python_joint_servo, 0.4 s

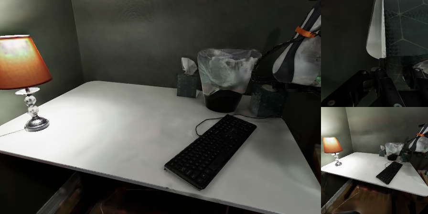R joints -73 25 12 -146 14 212 -11, 243 -528 118, 23 -58 -78, 93 37 0, 30. Camera 317 500 451, 43 -79 -43, -88 -47 0
arm.servo_j([-1.282, 0.434, 0.212, -2.555, 0.240, 3.697, -0.194])
arm.gripper.move(0.030)

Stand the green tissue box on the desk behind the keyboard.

arm.servo_j([-1.291, 0.425, 0.219, -2.563, 0.240, 3.696, -0.197])
arm.gripper.move(0.000)
